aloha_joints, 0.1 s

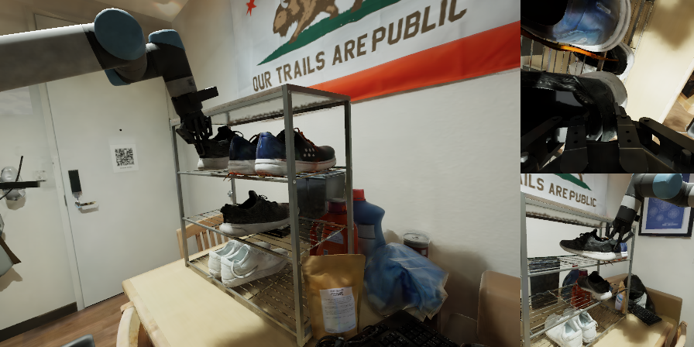R joints -201 -87 71 -90 -78 53, 590 -23 512, 32 10 -94, -90 -29 -33, 15. Camera 222 -645 506, 69 72 -12, 71 -70 -7
[-3.500, -1.519, 1.238, -1.563, -1.362, 0.931, 0.17]

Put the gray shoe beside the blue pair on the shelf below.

[-3.443, -1.602, 1.302, -1.535, -1.397, 1.045, 0.00]
